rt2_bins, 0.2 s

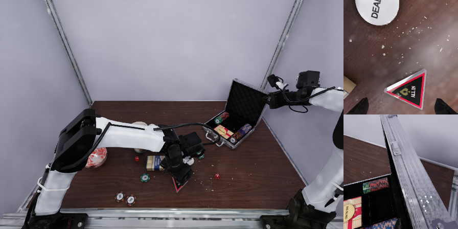R 476 -437 213, 75 38 -54, 44 -90 -2, 0. L 174 -16 47, 12 -12 -98, -70 -71 0, 76. Camera -178 6 652, 77 1 -63, 1 -100 0

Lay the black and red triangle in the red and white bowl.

0 128 128 128 128 128 128 255 127 133 115 133 131 128 52
